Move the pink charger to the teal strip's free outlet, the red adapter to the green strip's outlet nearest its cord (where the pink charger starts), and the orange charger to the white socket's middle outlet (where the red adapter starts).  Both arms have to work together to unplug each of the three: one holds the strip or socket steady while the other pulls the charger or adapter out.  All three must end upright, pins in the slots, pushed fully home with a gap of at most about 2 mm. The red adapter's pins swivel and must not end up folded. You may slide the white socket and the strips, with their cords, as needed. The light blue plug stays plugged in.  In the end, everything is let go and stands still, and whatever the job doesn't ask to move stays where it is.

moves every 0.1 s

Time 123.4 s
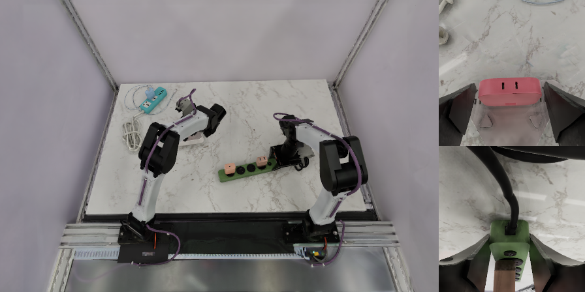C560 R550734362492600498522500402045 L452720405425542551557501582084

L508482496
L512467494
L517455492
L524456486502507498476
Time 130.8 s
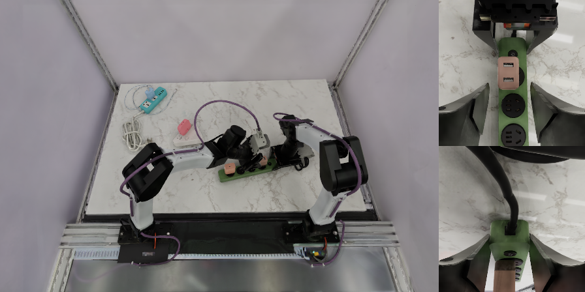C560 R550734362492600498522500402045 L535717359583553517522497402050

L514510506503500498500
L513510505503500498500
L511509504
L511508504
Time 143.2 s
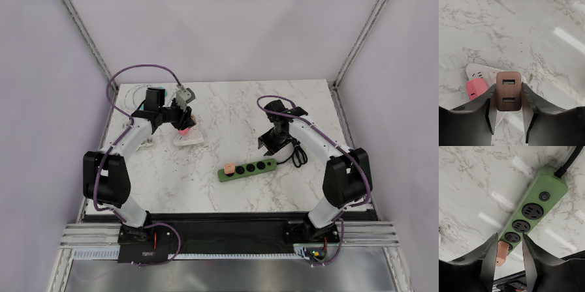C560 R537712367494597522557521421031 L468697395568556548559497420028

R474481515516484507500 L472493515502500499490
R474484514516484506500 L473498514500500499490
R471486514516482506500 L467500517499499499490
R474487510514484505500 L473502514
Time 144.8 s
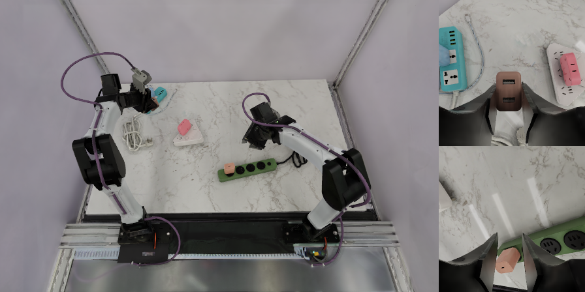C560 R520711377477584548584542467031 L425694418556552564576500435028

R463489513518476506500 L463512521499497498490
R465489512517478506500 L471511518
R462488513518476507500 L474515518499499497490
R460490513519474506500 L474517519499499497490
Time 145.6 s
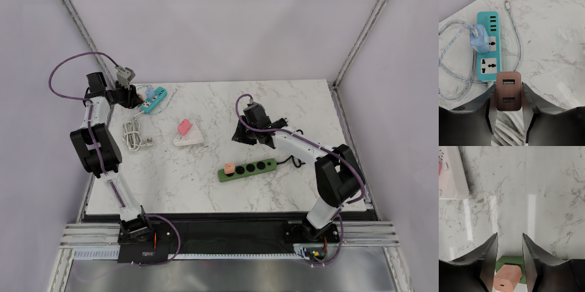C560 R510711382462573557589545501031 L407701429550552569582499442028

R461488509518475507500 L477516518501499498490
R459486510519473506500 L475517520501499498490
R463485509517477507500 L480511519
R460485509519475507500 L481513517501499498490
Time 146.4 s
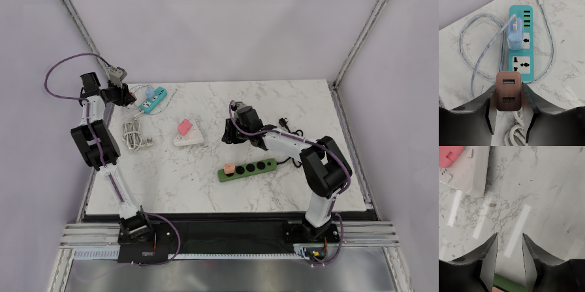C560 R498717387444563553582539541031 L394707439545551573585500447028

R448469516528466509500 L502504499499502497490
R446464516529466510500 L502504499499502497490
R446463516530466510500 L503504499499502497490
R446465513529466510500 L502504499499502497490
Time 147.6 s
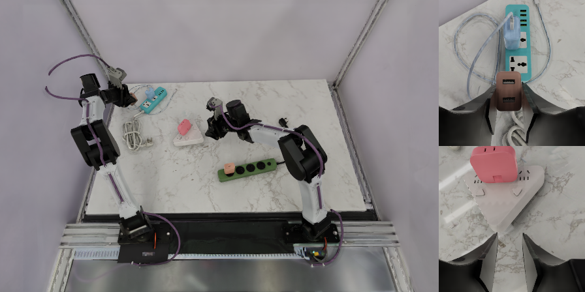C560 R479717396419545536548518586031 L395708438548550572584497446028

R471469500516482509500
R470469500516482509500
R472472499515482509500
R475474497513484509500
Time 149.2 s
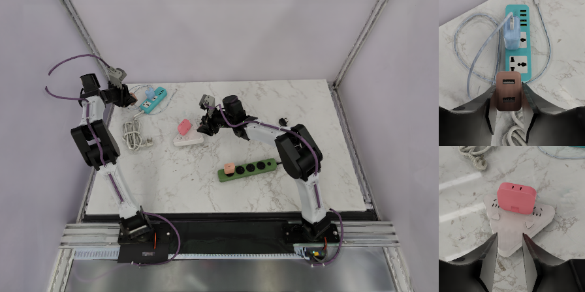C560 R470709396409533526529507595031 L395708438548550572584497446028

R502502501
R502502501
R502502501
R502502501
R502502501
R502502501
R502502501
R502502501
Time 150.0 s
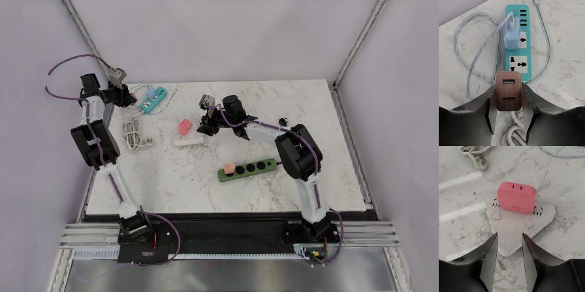C560 R471709396409533526529507595031 L395708438548550572584497446028

R501501501
R501501501
hold
hold
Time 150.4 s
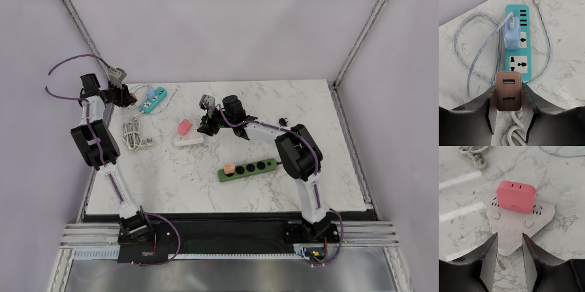C560 R471710396410534526530507595031 L395708438548550572584497446028

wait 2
R497503502 L506500507
R493505503 L512499513501500501490
R488508504 L518500520
R484510504 L522504524501499501490
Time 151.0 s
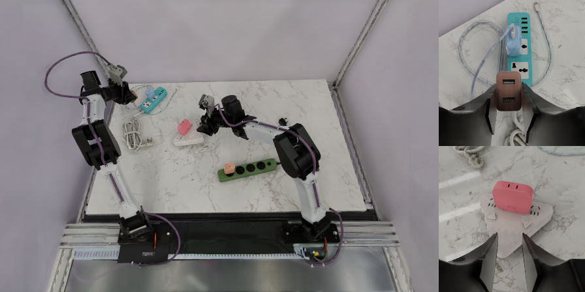C560 R470712398410534527531507595031 L397705441548549573584500445028

R483509502 L523510525
R482507501 L517519519
R482505500 L508521514
R484503501 L503521510499497500490
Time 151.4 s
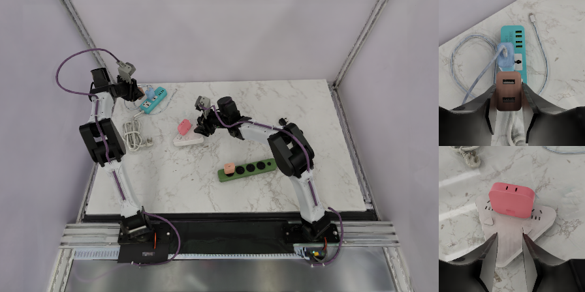C560 R467715399410535527531507595031 L403707446548549572583500444028

R486502500 L501520509
R488500499 L502519507
R488500499 L503522505
R488499500 L504525503
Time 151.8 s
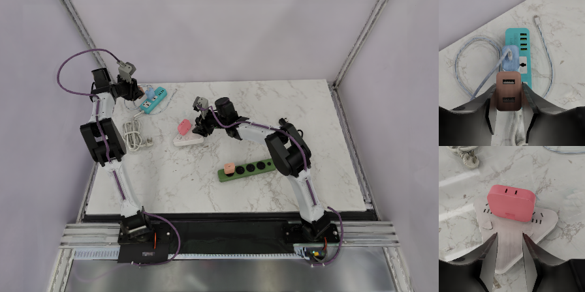C560 R464717400410535527531507595031 L402708448547548574584502445028

R487501500 L503527501497499499490
R488501499 L503528500497499499490
R489500498 L504526500496499499490
R491498498 L503523500496499499490
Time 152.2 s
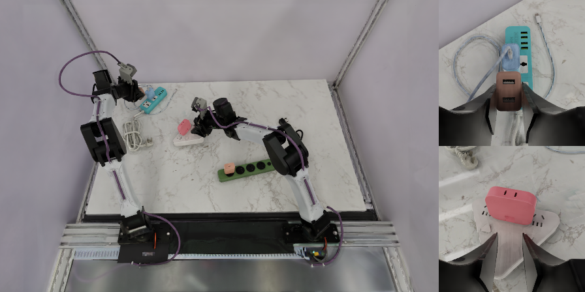C560 R463718400410536527531507595031 L402710448547548574584502446028

R492495498 L503520500497499499490
R493495498 L503519500497499499490
R494495498 L503518500497499499490
R494496497 L504517500497499499490
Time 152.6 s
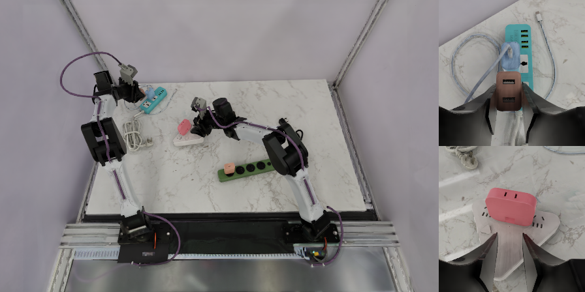C560 R462718400410535527531507595031 L403713448547548574584502446028

R494496498 L503513500497499499490
R495496499 L502507499
R497497500
L498497500
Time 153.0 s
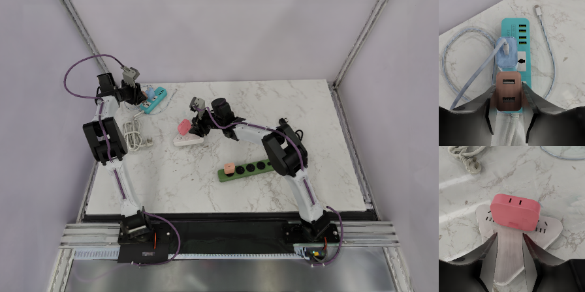C560 R461717400410534526530507595031 L404716448547550573584499446028

L498496500
L498496500
R501502500 L499496500
R501502500 L499496500
R501502500 L499496500
L499496500
L499496500
L499496500
L499496500
L496499500
L493501500500499500490
L494506499
L496511499498500499490
L496516499
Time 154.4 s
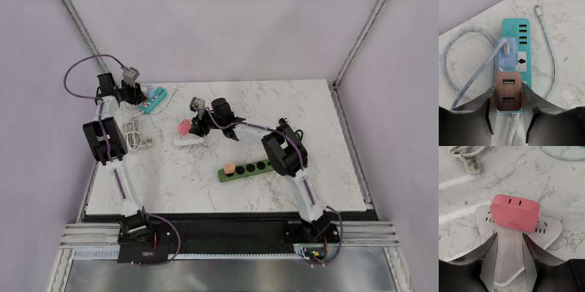C560 R460717400410534526530507595031 L403716448547550573584499447028

L496520498497500499490
L497520499497500499490
L497524498496500499490
L497524498496500499490
L497524498496500499490
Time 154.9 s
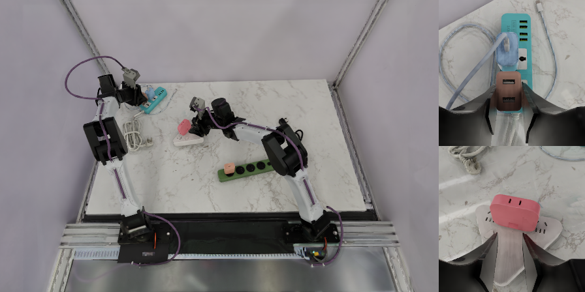C560 R460717400410534526530507595031 L403719448547551572585498447028

L497521498496500499490
L497514499498500499490
L497507501500500500490
L497505500
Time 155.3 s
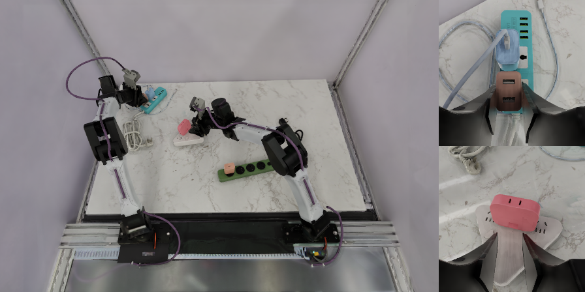C560 R460717400410534526530507595031 L403720448547551572585498447028

L497506500
L497506500
L497506500
L497506500
L497507500
L497506500
L498506500
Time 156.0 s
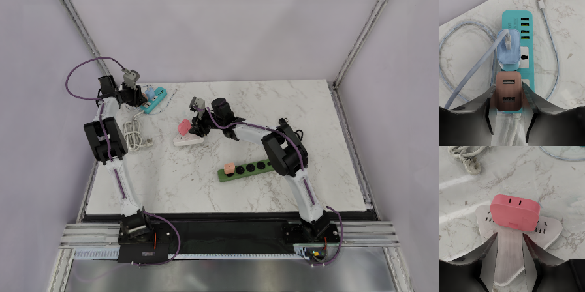C560 R460717400410534526530507595031 L403720448547551572585498447028

L499506500
L499505499
L499505499
L499505499
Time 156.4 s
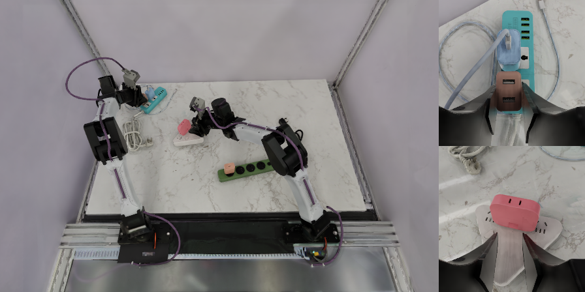C560 R460717400410534526530507595031 L403720448547551572584498447028

L499505499
L499505499
L499504499
L499504499
L499504499
L499504499
L499504499
L499504499
L499504499
L499504499
L500504499
L500504499
L500518493494499500490
L501532488490500499490
L501534487490500499490
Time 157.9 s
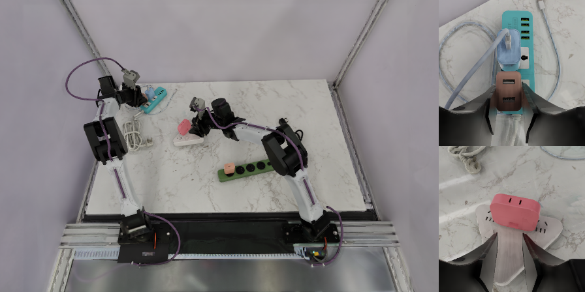C560 R461717400410534526530507595031 L403721448548550572584498446028

L501546480485499499490
L502559473480497498490
L502561472479497498490
L501559472479497499490
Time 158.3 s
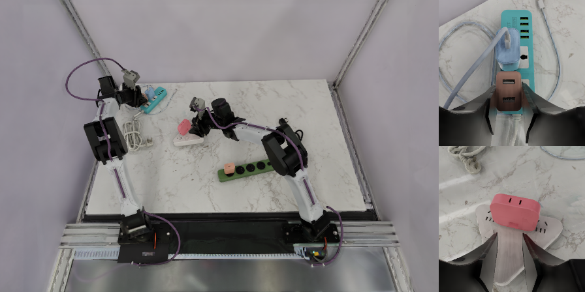C560 R461717400410534526530507595031 L403721448548550572584498445028

L501558472479496499490
L501554472479496499490
L501554471479496499490
L501554470478496499490
L501553470478495499490
L501554471479496499490
L502555473480496499490
L501540480485497499490
L501526488491498500490
L501511495496499500490
L501496501502500501490
L501498500
L501498500
hold
L501498500
L501498500
L501498500
L501499500
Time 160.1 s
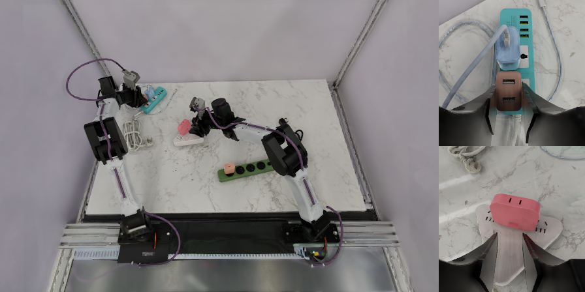C560 R461717400410534526530507595031 L403722448548550572584498445028

L501499500
L502499499
L502499498
L502499498
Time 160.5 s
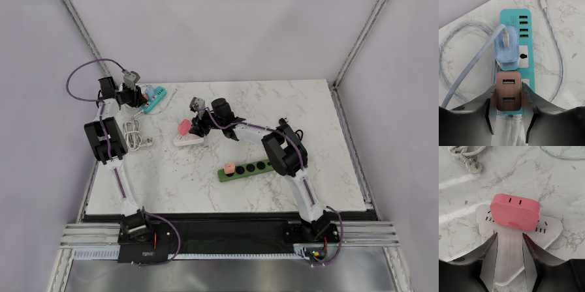C560 R461717400410534526530507595031 L402722449548549573584499445028

L502499498
L502499497
L502497498499500500533
L502494498499500500533
L501488498500500500531
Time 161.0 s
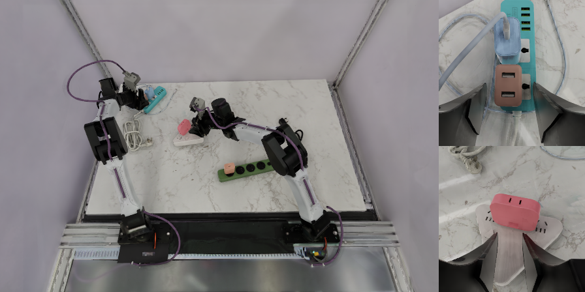C560 R461717400410534526530507595031 L402724448546553572585499447058

L502475502504502500500
L500464500506502499500
L498456495506503499500
L493444487506503499500
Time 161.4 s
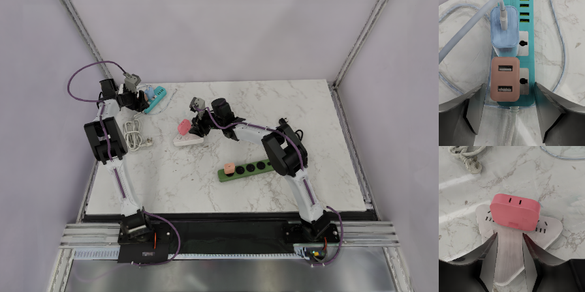C560 R461717400410534526530507595031 L401726446545555570585497447059

L488431480506503498500
L490432486508503498495
L503432482507503498495
L520440476506505497500
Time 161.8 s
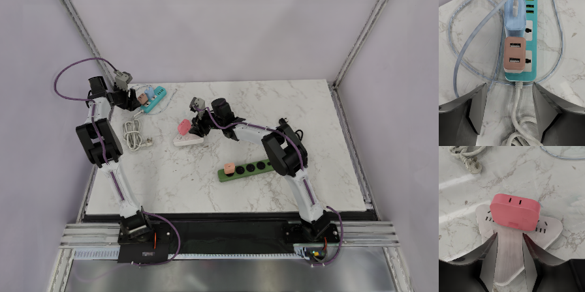C560 R461717400410534526530507595031 L396717439543557570586497450055

L527449476504505496500
L536452478504505496500
L542455483505505497500
L547461481504505496500
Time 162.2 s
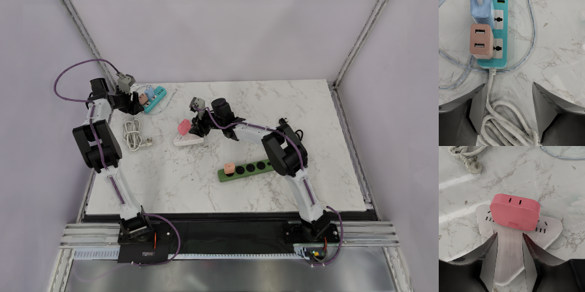C560 R461717400410534526530507595031 L404714429546560565585492448055

L548463481503504496500
L545461484504502496500
L541461485505501497500
L542461485505500497500
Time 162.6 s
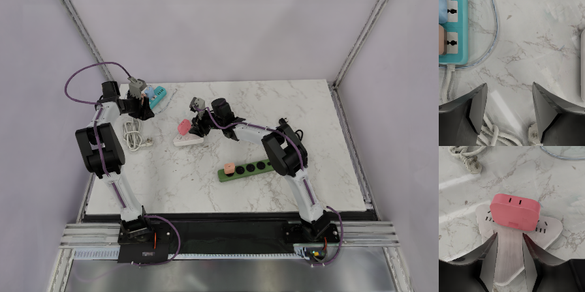C560 R461717400410534526530507595031 L416714420548564560584487447055

L543462485505500496500
L542463486504500496500
L542465486504500496500
L543466486504500496500
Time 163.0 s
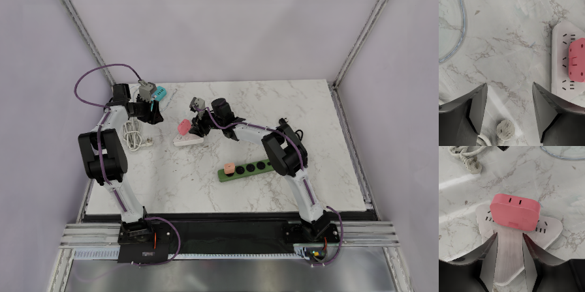C560 R461717400410534526530507595031 L428712412548567556583484447055

L542468485503500495500
L541471486503500495500
L537473490504499495500
L533476491504499495500
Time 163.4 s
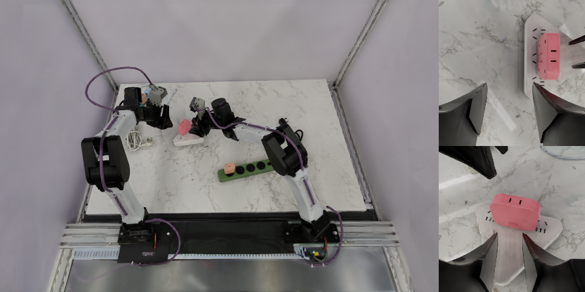C560 R461717400410534526530507595031 L439712404549570552583481448055

L529476495505499494500
L522473501507499494500
L519473504507499494500
L518472505508499495500
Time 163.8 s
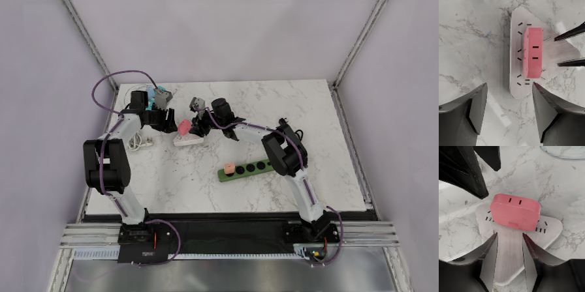C560 R461717400410534526530507595031 L443714400548571550584479449055

L518473505508500495500
L518473505508501495500
L517473506508501495500
L517473507508500495500
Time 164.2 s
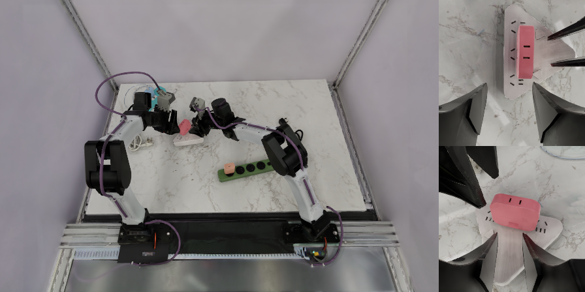C560 R461717400410534526530507595031 L446715398548572550584479450055

L517473505508501494500
L516472507508501494500
L513471509509501494500
L511470511509501494500
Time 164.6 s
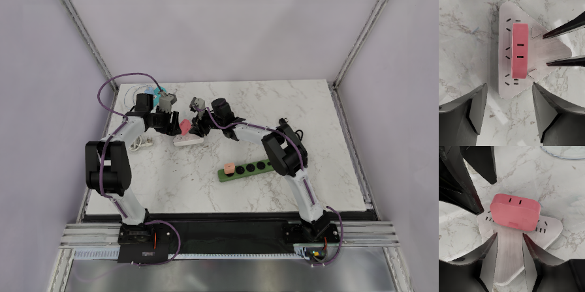C560 R461717400410534526530507595031 L447715397548573549584478450055

L511470511509501495500
L511470510509501495500
L511470510509501495500
L510472510509501495500
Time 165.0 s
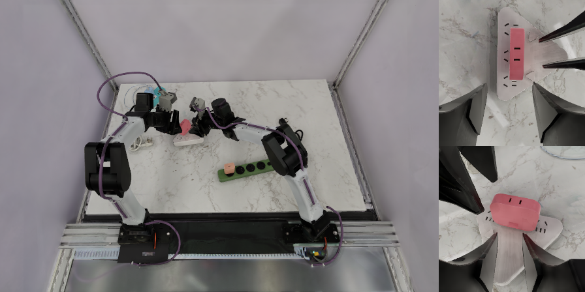C560 R461717400410534526530507595031 L448712398549570552584479450055

L508478509507501496500
L506487507504501496500
L504494504502502497500
L503497503
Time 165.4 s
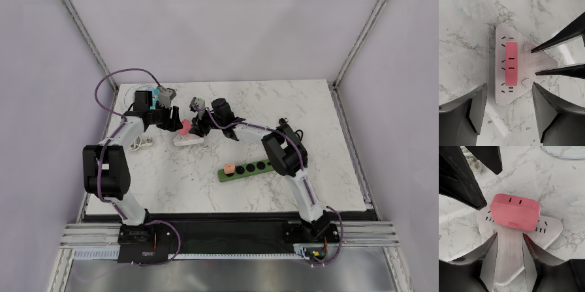C560 R461717400410534526530507595031 L450708400551566555583479448055

hold
hold
L499503500
L498504499
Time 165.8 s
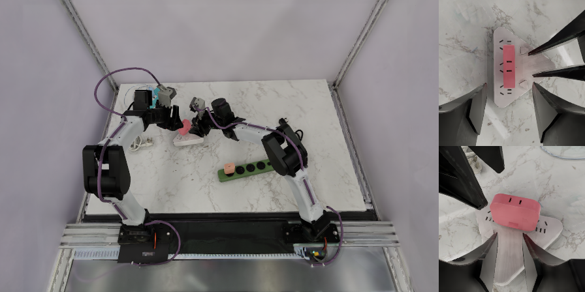C560 R461717400410534526530507595031 L450707400553565555582478447055

L498504499
L498504499
L498504499
L498504499
L499504499
R500505499501500501500 L502509502499500501485
R500511498 L505513504499500501485
R500517498 L507520508499500502489
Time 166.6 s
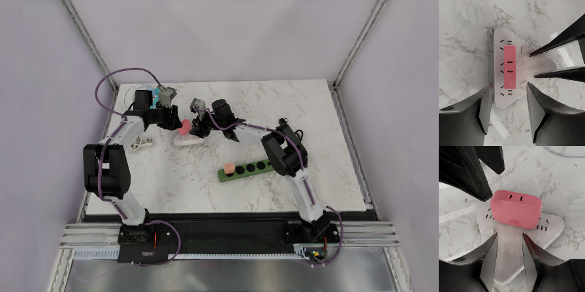C560 R461719399410534526530507595031 L451708401553565555582478447041

R499517499502500502500 L510522509
R498513501503500502500 L509519508
R497509501502500502500 L507517508
R497504502502500502500 L504514507
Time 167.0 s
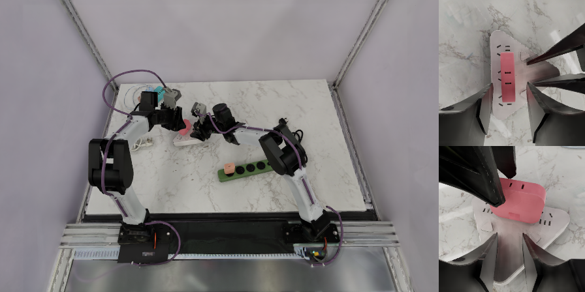C560 R461723399410533527530507595031 L454713403554565553581478445041

R497504501 L503515506
R498505501 L503516504499497502500
R498505500 L502515502499497501500
R499505500 L502515501498497501500
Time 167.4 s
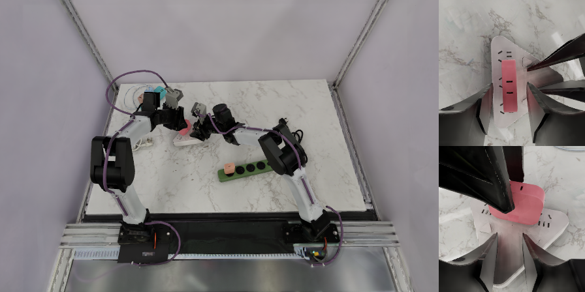C560 R461723399409532527530506595031 L455714405554565554581479445041

R499505499 L502516500498497501500
R499505499 L502519499497497502500
R499505499 L502518498497498502500
R499505499 L500515497497498502500
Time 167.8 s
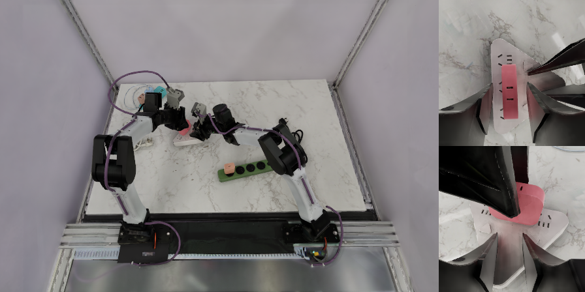C560 R461723399409532527530506595031 L456716406554565554581479445041

R499504499 L499513496497497501500
R499504498 L498511496498497501500
R500504498 L498511496498497501500
R500504498 L498511496497497502500
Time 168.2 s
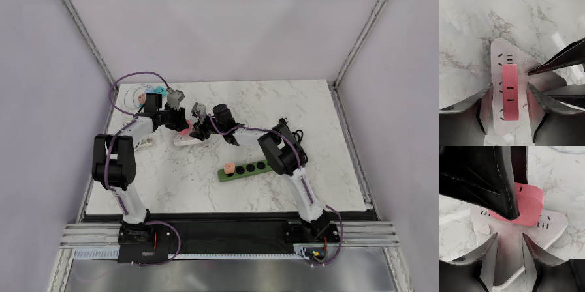C560 R461723400409531527530505595031 L456717405553565554581479445041

R500504498 L499509497498498501500
R500504498 L499505499
R500504498 L500504499
R500504498 L500503499
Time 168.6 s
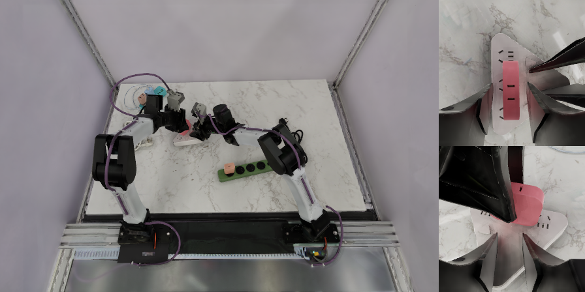C560 R461723400409531527530505595031 L456719405552566554582479447041

R500504498
R500504498
R500504498
R500503498
R500505498 L500500499500500500460
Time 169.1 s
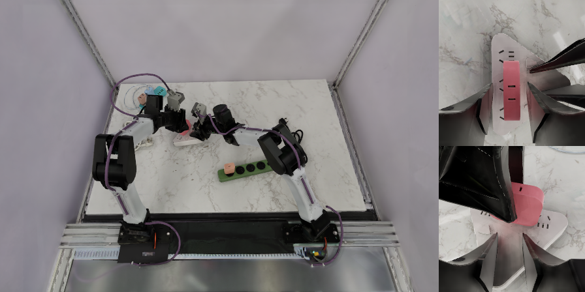C560 R461723400409531527530505595031 L456719405552566555582479447034

R500507498 L500500499500500500460
R500507498 L500500500500500500473
R501507498 L499500500500500501484
R501507498 L499500500500500501484
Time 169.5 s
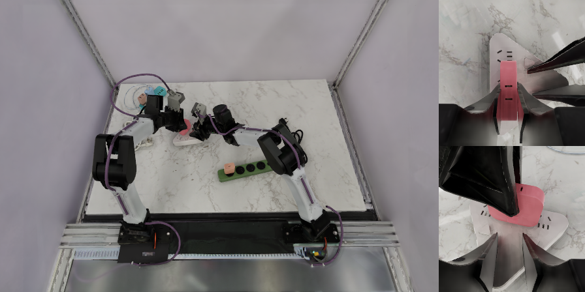C560 R460723400409530528530505595031 L456719405552566554582479447017

R501507498 L499500500500500501484
R502507498
R501507498
R501506498
R501506498
R502506498
R502506498
R501506498
R501506498
R501506498
R501506498
R505518495496500496500
R508530492493501494500
R511540489490501492500 L499486507504500500490
R514549486488501490500 L499473514509500499490
R515553485486501488500 L499467517511500499490
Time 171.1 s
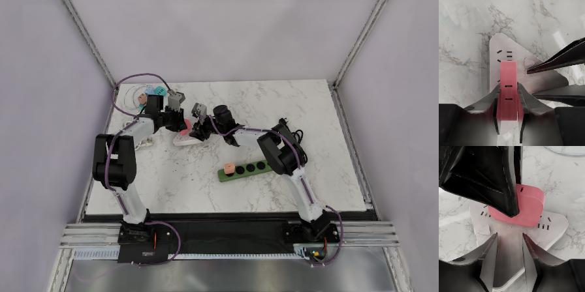C560 R460723400408529528530505595031 L456719405552566554582479447017

R515553485486501488500 L498457522514500498490
R515553485486501488500 L498446526518499497490
R515552485486501488500 L499444528519499496490
R516553485486502487500 L500441529520500496490
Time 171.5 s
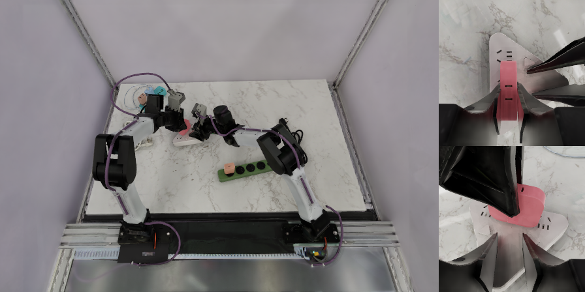C560 R460723400408528527530505595031 L456719405551567554582480447017

R516553485486502487500 L501441529520500496490
R516552485486502487500 L501441528521500496490
R516553486486502487500 L502442529521500495490
R517553486486502487500 L502442529521501495490
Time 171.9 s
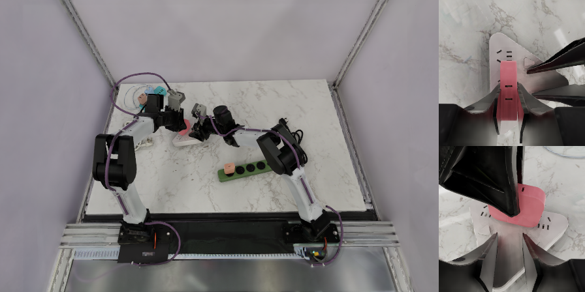C560 R460723399408528527529505595031 L456719404551568553583480447017

R516553486486502487500 L501445524516501496490
R516553486486502487500 L501448520511501497490
R513539490489502490500 L500452517507500497490
R510528494491502492500 L501457514506500497490
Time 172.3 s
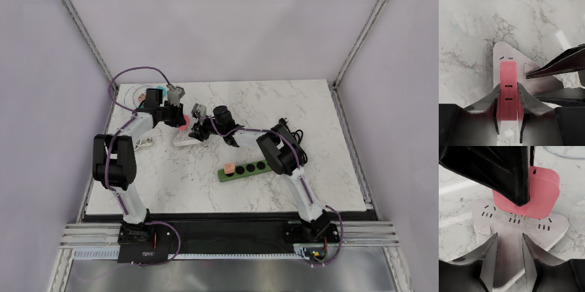C560 R459723399408527527529505596031 L456714407550567554583481447017

R508517497494501494500 L500473504501500497490
R506512498496501495500 L498494491494501498490
R505506500497501497500 L498503489492501498490
R504501501498501498500 L499501493495500498490
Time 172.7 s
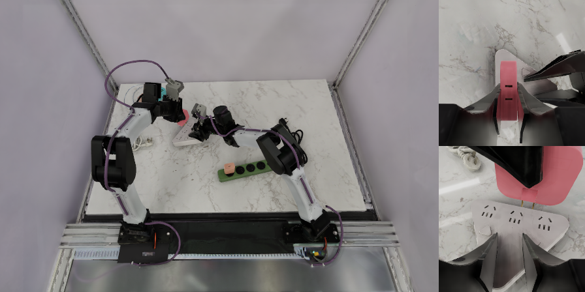C560 R459723399408527527529505596031 L456707409550566556583482447017

R503497502499501498500 L499501496497500498490
R502494503500501499500 L499501497498500498490
R502491504 L499501497498500498490
R501488504501501500500
